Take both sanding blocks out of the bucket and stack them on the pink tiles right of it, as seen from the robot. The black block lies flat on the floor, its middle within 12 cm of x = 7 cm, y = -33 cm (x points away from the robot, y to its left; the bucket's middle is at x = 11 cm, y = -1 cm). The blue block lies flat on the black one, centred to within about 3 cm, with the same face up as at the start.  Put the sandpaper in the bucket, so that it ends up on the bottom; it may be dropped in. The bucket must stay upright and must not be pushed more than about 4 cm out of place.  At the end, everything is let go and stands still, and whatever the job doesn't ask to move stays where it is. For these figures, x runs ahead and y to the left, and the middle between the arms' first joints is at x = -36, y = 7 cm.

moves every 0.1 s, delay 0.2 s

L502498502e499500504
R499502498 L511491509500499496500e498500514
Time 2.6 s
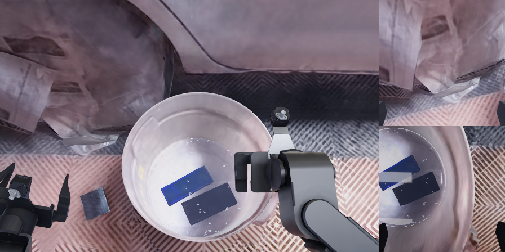C566 R535648293495595531600504503099e591608227 L424651293500537593595530488100e402643176

R499502498 L521484517500499493500e495499528
L535473526500501490500e491497545
L540469527498501489500e489493555
L545470524495502489500e489488560
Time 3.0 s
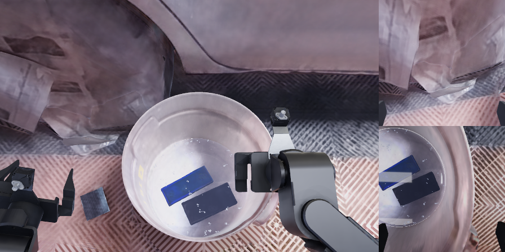C566 R535648293495595531600504503099e591608227 L429647298499541591597521492100e401642184

L551474517492504489500e489483563
L551478511489505490500e489478564
L546485502486505493500e489473561
L540491496484505495500e490470557
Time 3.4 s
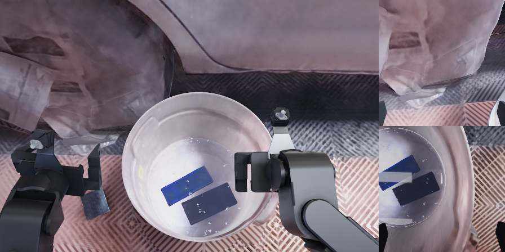C566 R535648293495595531600504503099e591608227 L446640305507554584600501491100e398636207

L534497490483505497500e491468551
L523500487485503500500e493469543
L516502486487503501500e494473534
L510503487489502502500e495478525
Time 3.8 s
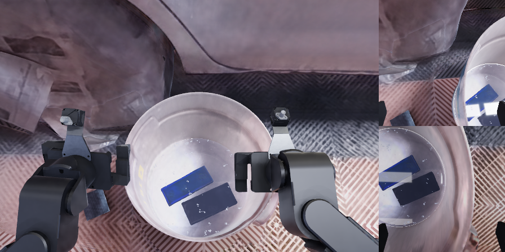C566 R535648293495595531600504503099e591608227 L458639302513572568599492490100e395627225

L505501493494501502500e497485515
L503499497e497493507
hold
hold
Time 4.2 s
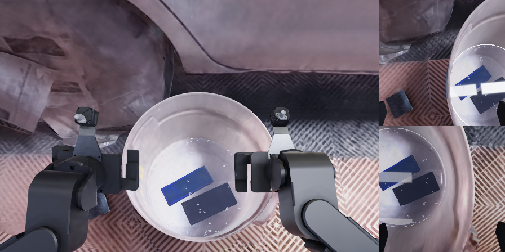C566 R535648293495595531600504503099e591608227 L461640298513580558599492490100e394620234

hold
hold
hold
hold
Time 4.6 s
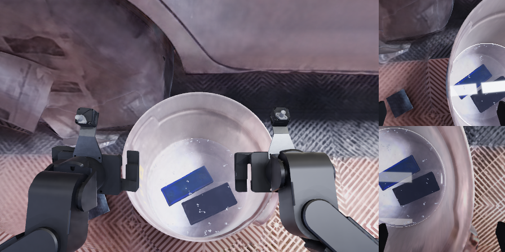C566 R535648293495595531600504503099e591608227 L461641297513581558599492490100e394620235

hold
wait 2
R502502504503500501491 L502503500500500500491
R503504507507500501491 L503506500500500500491
R506507506508500502484 L506512501499500500482
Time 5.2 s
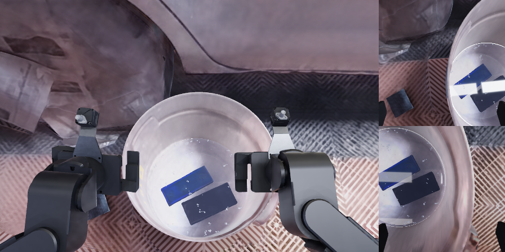C566 R535647293495595532600504504097e592609226 L461640297513580558599492489097e394620235

R507510506508500502489e508499490 L508517501499500500487
R510509507508501502483e508498490 L509522503498500500481e508504501
R514509507508501499489 L511526502497500499488e509506500
R512512507508501501483 L506525507498500501485
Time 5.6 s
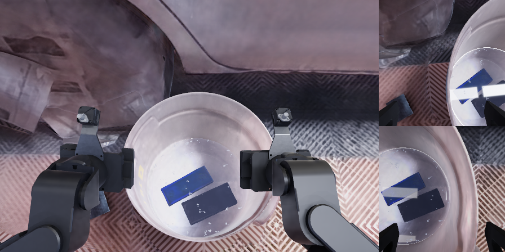C566 R536649298490588547600508506074e593611223 L463643299514579559599491489070e395620235

R513514507507501501489 L506524509498499500492
R514511506505502501487 L504522508498499500490
R513508505505502500493 L503521506497499500495
R511506502 L500513504
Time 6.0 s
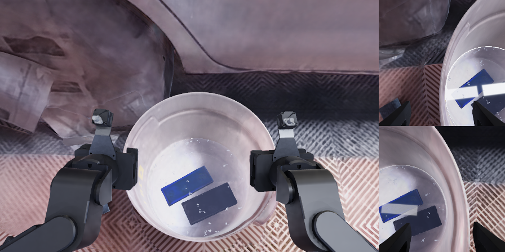C566 R537651301488582556599509508055e594612219 L465649302514579559599492487054e397621235

R509506499 L501508501
R508503501499502499460 L503505499499499499460
R508502501499502499460 L503504499499499499460
R506502500499501499465 L502505499499499499465
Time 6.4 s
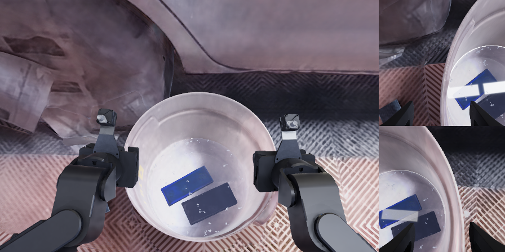C566 R538652302488580559599509508035e594613217 L465652304513580559599493488035e398622235

R498500499500499500485 L502505499499499499486
R495500499500499501493 L500505499499499500494
R495500499500499501493 L500505499499500500494
R496500499500499501493 L501505499499500500494
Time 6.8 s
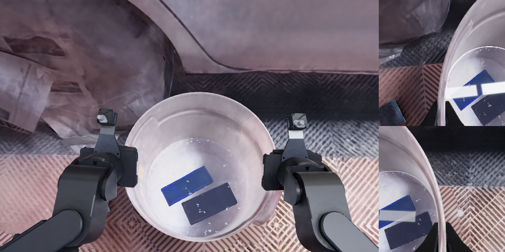C566 R541653302491580559600508505007e595612217 L466652304513580559599492489006e399622235

R497500499 L500505499
R498500499 L500505499
L500505499
L500505499
L500505499
L500505499
L500505499
L500505499
L500505499
L500505499
L500505499
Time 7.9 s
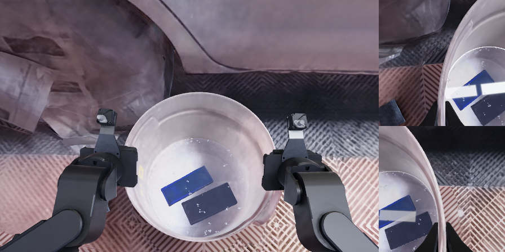C566 R541653302490580559600508505007e595612217 L466652304513580559599491489006e399622235

L500505499
L500505499
R503500500 L504498500499500502495
R508500501500499502493 L508491500
R509501501500499503493 L511487501499501503495
R512501502500501502492 L514485501501502503496
R511502501499499500492 L515486496502500501496
R511502502500497499492 L514486491503498500496
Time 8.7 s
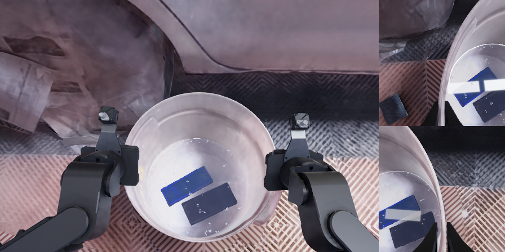C566 R541653303485579559599513508008e596612215 L465652303509583555600495492005e400621237

R511502502500496498491 L514487488504498499495
R512501503499497497491 L515487487504498498495
R512501504499496497491 L515488486503498498495
R513501504499496497491 L517488486503499497495e508495509
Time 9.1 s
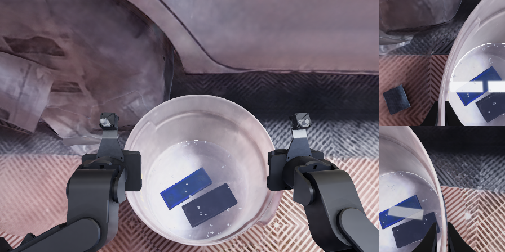C566 R540653303479579558598515515009e597611215 L465652299501583555600498502005e402621239

R514502503499497497491 L518488485503499497495e508494510
R514502503500497497491 L517486486504499499495
R512502503500496497491 L518487486503499498495
R513501504500496497491 L519488487503499498495
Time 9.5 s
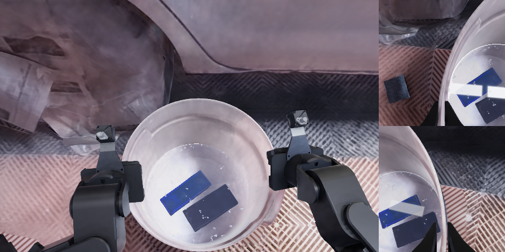C566 R540653303474579556596515524009e598609215 L465652293496583555599498511005e404620240

R512502503500499496491 L516492492503502497495
R511501502500502495491 L514495498503504496495
R507500501500501495491 L511497496502503495495e503514485
R507501501500501496491 L511496495501503496495e504513487
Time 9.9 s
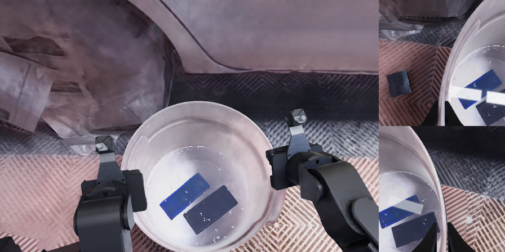C566 R540653304472579555595514528009e599608216 L465651291494581558599498513005e405621240

R506500501500501496491 L510498494500502496495
R505500501500502496491 L509498496501502496495
R504500501500502496491 L507500495501502496496
R502500500500501497491 L506502494500502496496
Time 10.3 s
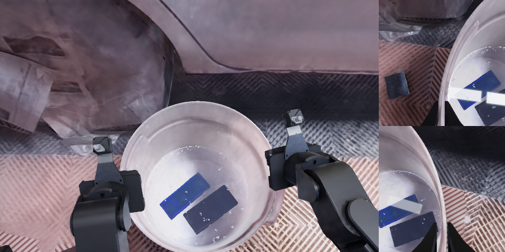C566 R539653304474579555595512528009e599608216 L464652291496581559599495513005e404624236

R502500500 L505501495500502497496
L505501494e501506493
L505501495
R502500500 L505502494
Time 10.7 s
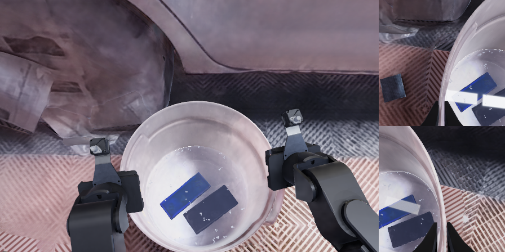C566 R539653304475579556596511527008e598608217 L465652291499580560599493512005e404626234

R502500500 L505501494
R502500500 L505501494
L505502494
R502500500 L505501495
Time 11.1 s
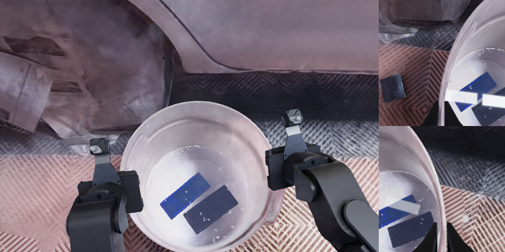C566 R539653304476579556596511527008e598608217 L465652291499580560599492512004e404626233

R502500500 L505501496
R502500500 L505501496
R502500500 L505501496
R502500500 L505500497
R502500500 L505500497
R502500500 L504500497
R502500500 L505500497
R502500500 L504500497
R502500500 L505500497
R502500500 L505500497
R502500500500500498538 L505500497499501499540
R502500500500500498538 L504500497499501499540
R503500502501500498530 L501499501501500500532
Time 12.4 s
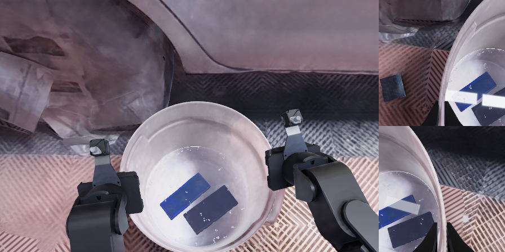C566 R539653304476580555596511527012e598608217 L465652290499580560599492512009e404627232

R503498503501501499510 L492497507502498501512
R504499502 L492497507
R502500501 L494498505
L494499504
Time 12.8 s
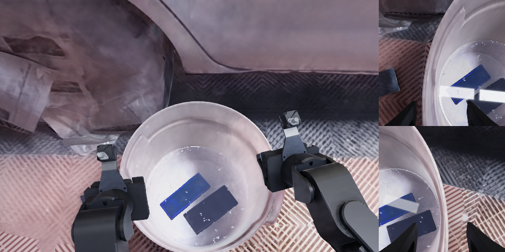C566 R539653303476580555596510528045e598608217 L468653288502581558599491510045e405628232

L495498504
L496498503
L498499502
L500499501
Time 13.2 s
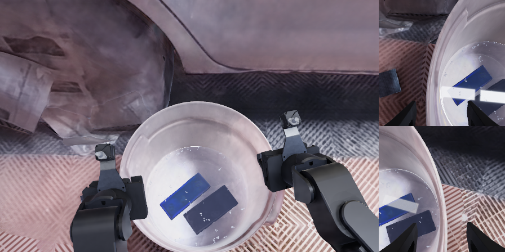C566 R539653303477580555596509527045e598608217 L467653288501581559599491510045e405627232

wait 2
R501488500 L500488499
R501476500 L500477498
R496469501501495499500 L497469501503502500500
R490467503502491498500 L495470498502503500500
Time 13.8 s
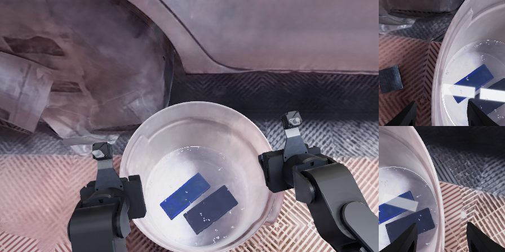C566 R540652302478582553596508526045e599607217 L466649288500582557599491513045e403625234

R485476502501484495510 L479483496
R480486498499477492510 L467492500
R480494498498475491513 L449501499
R483497501499475490508 L440505498
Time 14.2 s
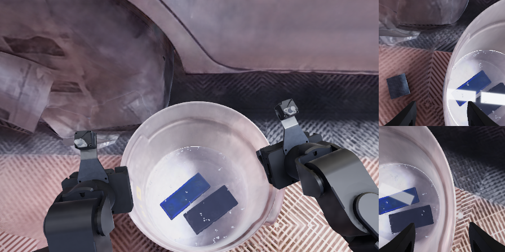C566 R534642301472583548587501548053e600601221 L459641289501580560599492509045e395619236

R487502503498476489512 L447515496496496499506
R484503503498475489509 L458522497494495499506
R483501504498475490512 L478539499489494498515
R476501503498475491509 L481555499485491499512e505510491
